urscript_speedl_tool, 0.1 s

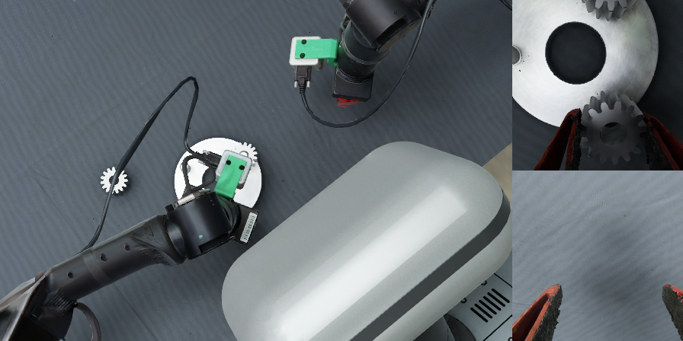R 135 938 305, -7 100 1, 12 0 99, 68. L -50 993 112, 6 98 20, 93 2 -36, 42. Camera 1037, 0 98 17, 100 0 0

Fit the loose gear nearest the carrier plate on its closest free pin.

speedl(in_tool([0.000, 0.000, 0.000, 0.00, 0.00, 0.00]), a=5) # right
rq_move(66) # right
speedl(in_tool([-0.003, -0.002, 0.025, 0.00, 0.00, 0.00]), a=5) # left
rq_move(190) # left
